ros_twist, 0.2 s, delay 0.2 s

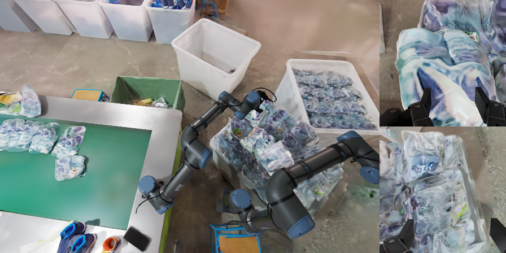R 202 -873 490, 15 -21 -97, -82 -58 0, 88. L 655 -393 309, 37 -33 -87, -67 -74 0, 55. Camera -172 -1 1428, 47 7 -88, 14 -99 0

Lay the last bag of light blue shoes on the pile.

right_twist: {linear: {x: 0.000, y: 0.000, z: 0.000}, angular: {x: 0.00, y: 0.00, z: 0.00}}
right_gripper: {position: 0.088}
left_twist: {linear: {x: -0.001, y: 0.001, z: -0.003}, angular: {x: 0.00, y: 0.00, z: 0.00}}
left_gripper: {position: 0.055}
